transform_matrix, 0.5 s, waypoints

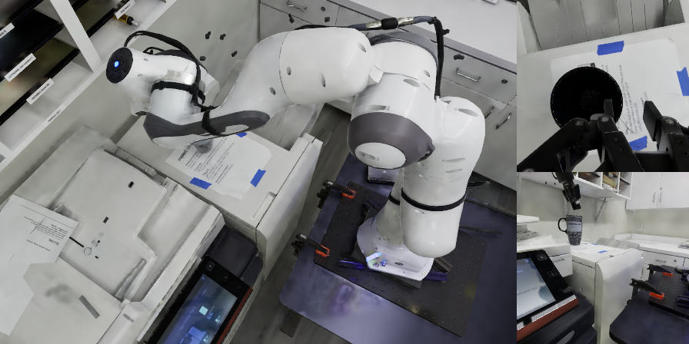R 582 -5 200, -14 -36 -92, -95 32 2, 36. Camera 199 413 1020, 19 -38 -90, -89 -45 0
matrix: -0.285 -0.948 -0.145 0.582 -0.875 0.318 -0.364 -0.005 0.391 0.023 -0.920 0.200; gripper: 0.036

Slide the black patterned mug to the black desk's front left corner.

matrix: -0.283 -0.951 -0.122 0.581 -0.883 0.308 -0.355 -0.015 0.375 0.007 -0.927 0.145
